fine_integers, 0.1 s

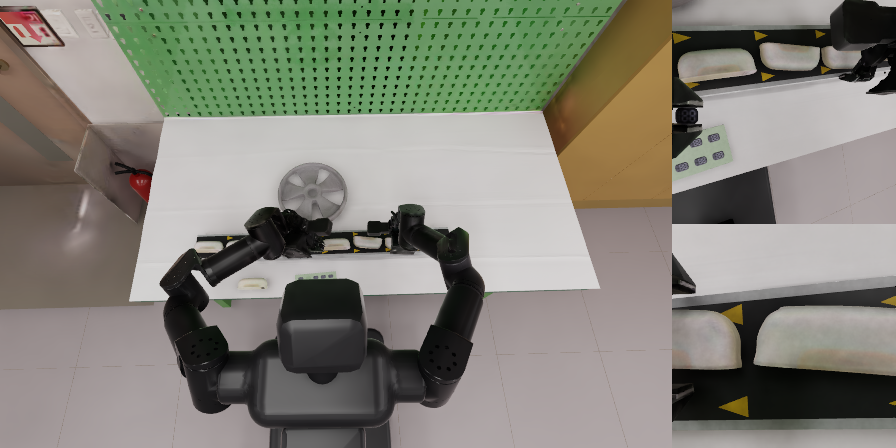R 496 -275 53, 0 -5 -100, 100 -4 0, 64. L 428 25 201, -8 -49 -87, -99 16 0, 12. Camera -23 -20 1427, 40 -1 -92, 0 -100 1
49621,-27489,5263,22397,21464,-592,6359,42828,2454,20104,17597,-20584,4680,1172

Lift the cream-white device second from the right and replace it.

49607,-27491,5258,22403,21461,-594,6388,42939,2444,20312,17575,-20587,4729,0
